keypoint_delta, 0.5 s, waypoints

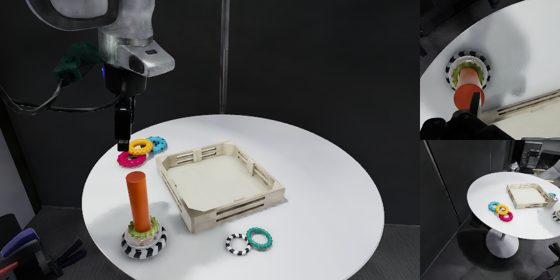R -176 279 514, -18 98 9, -17 -12 98, 88. Camera 533, 0 48 88, 100 -1 0

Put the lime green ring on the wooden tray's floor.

R567542440427485511476484513
